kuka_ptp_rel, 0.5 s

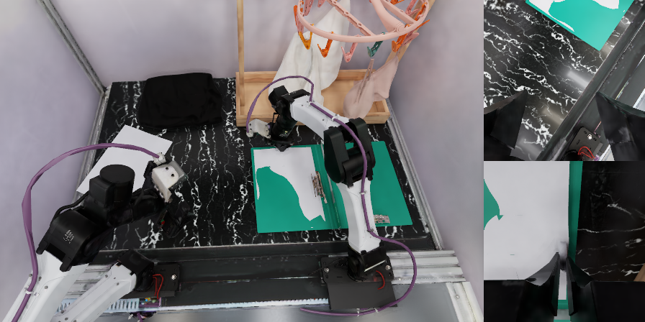R joints 21 135 108 -60 -14 -69, 421 -133 20, -2 25 -97, 100 1 -2, 8. L joints -32 38 56 -55 19 13, 143 163 255, 47 -67 -57, -82 -58 1, 91. Camera -104 20 899, 48 -1 -88, -4 -100 -1

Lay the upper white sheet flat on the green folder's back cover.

R: PTP_REL {A1 -0.23, A2 0.06, A3 0.14, A4 -0.12, A5 -0.46, A6 -0.15}
R: GRIP(23.5)
L: GRIP(91.2)
